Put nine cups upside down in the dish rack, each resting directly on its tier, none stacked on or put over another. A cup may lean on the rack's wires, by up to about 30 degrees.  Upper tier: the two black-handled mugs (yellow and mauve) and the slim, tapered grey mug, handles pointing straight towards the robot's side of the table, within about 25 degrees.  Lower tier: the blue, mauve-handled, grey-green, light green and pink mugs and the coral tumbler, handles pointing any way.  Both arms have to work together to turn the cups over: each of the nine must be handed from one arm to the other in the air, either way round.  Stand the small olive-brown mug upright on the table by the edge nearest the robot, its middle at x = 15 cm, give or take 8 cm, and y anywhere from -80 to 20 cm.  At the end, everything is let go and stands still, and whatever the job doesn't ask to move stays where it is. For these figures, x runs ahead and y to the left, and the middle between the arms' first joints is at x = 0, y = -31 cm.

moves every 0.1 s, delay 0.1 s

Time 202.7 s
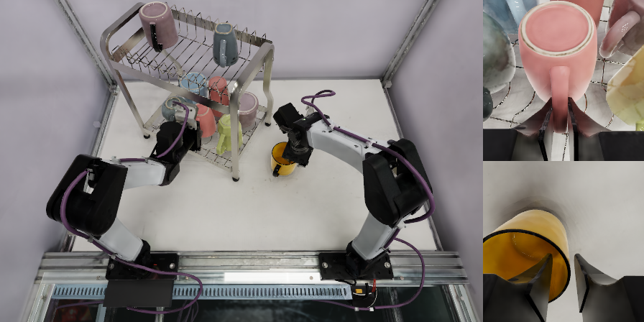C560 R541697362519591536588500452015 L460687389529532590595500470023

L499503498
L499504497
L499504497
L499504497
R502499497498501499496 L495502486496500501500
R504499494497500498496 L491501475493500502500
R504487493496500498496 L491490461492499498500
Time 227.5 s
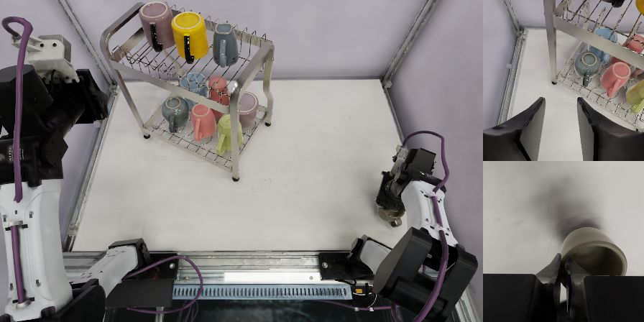C560 R603701325518593532592496460005 L416611357496532595600501504036

R507505508504501496495 L493519495498506500500
R506504507503501496495 L494516497498505500500
R506504506503501496495 L496515499498505499500
R505503505503501496495 L496514499498504499500
R505503505503501496495 L497514499498504499500
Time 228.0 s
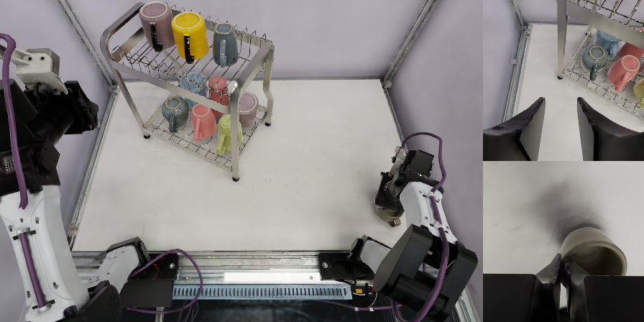C560 R603703325519593532591496460005 L411614353496533594600501503036

R505502505503501496495 L497514499498504499500
R505501505503501496495 L497514499498504499500
R505501505503501496495 L496514499498504499500
R505501505502501496495 L499514500498504499500
R505500505502501497495 L502513501498504498500
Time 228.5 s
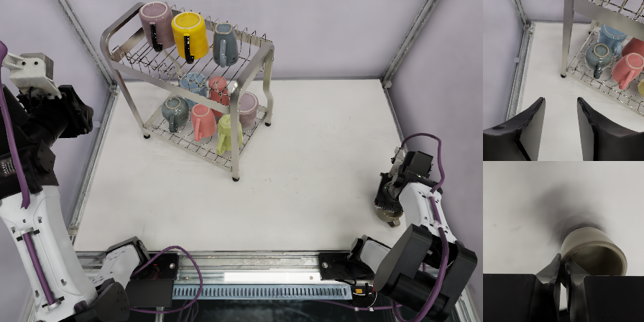C560 R603704325519593533591495460005 L408615352496533594600502504036

R505500505502501497495 L504512502498504498500
R505500504502501497495 L503511502498504498500
R503500503502501498495 L503511502498503499500
R502500502 L502511502498503499500
L502510502498502499500
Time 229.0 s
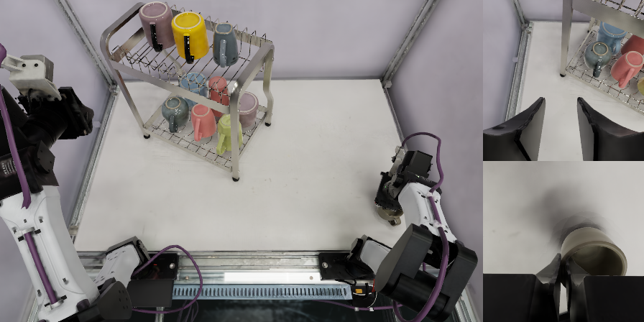C560 R604704327522592534591494459005 L408616352498533594600501502036

L501505502
hold
hold
hold
hold
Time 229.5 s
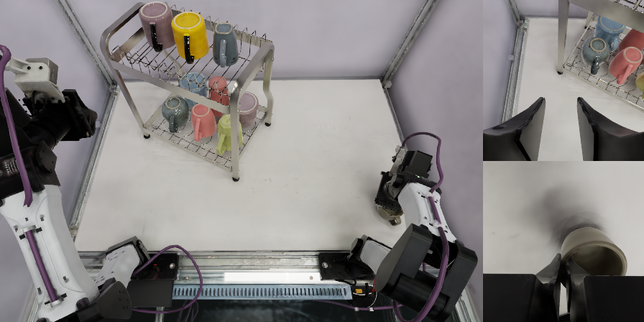C560 R605704327522591534591494459005 L409618352500535594600501500036

hold
R499501499500500500535
R499501499500500500535
R499500499500500500530
hold
R500497501
R500498501
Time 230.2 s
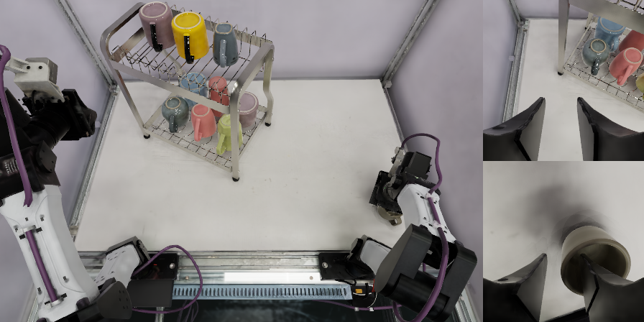C560 R605705326522591534591494459039 L409618352500534594600501500036

R500498501
R497493494497500502500
R493488489494500503500
R497464495497499502500
R502442504502500499500
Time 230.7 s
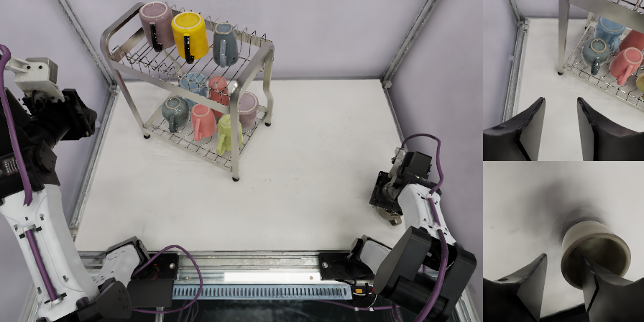C560 R604703325521592532591494459039 L409618352500535594600501500036

R504449506503500498500
R501469500
R496495491495500502500
R495505489493500503500
R497503493495500502500
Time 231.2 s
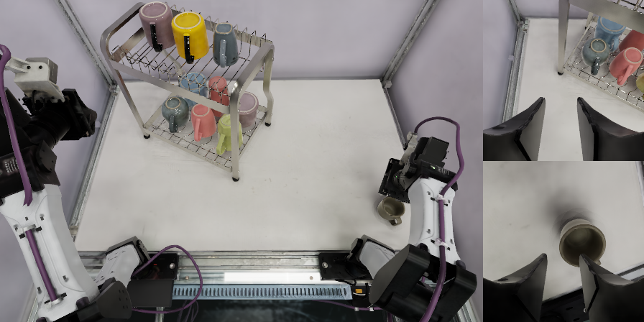C560 R605689328524590537591493458039 L409618352500535594600501500036

R498502496497500502500
R499501498
hold
hold
R501498501
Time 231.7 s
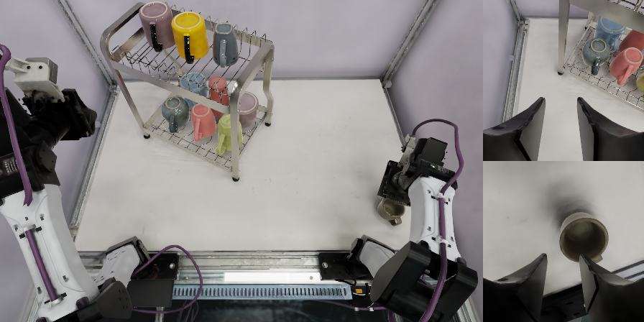C560 R604690326522592534591494459039 L408618352500535594600501500036

R501498502
R501498501
hold
hold
hold
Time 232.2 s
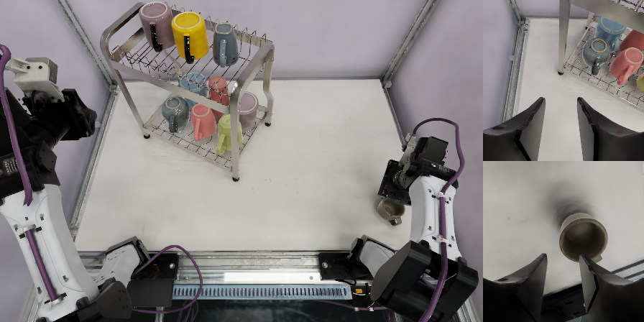C560 R605689327522591534591494459039 L408618352499535594600501500036

hold
hold
hold
hold
hold
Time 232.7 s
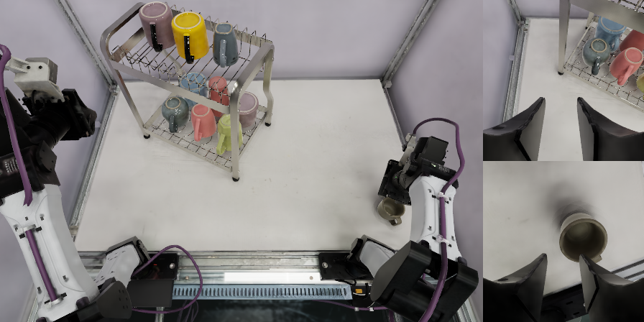C560 R605689327522591534591494459039 L408618352499535594600501500036

hold
hold
hold
hold
hold
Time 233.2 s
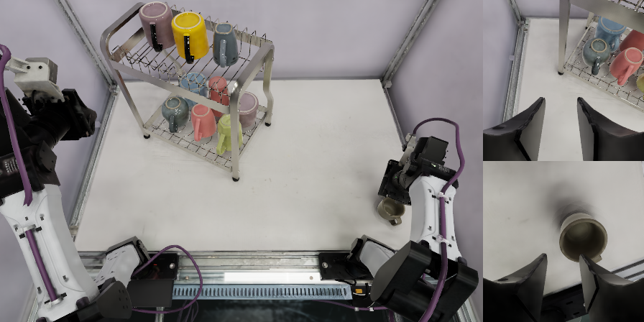C560 R605689327522591534591494459039 L408618352499535594600501500036

hold
hold
hold
hold
hold
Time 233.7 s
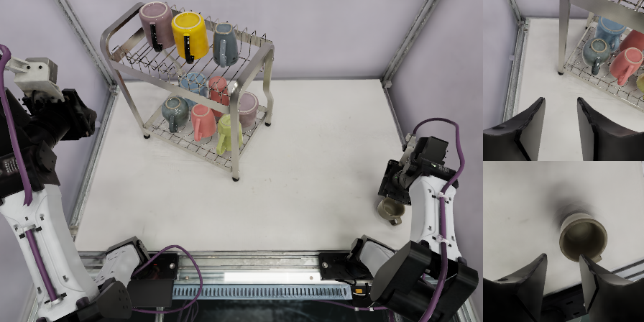C560 R605689327522591534591494459039 L408618352499535594600501500036

done
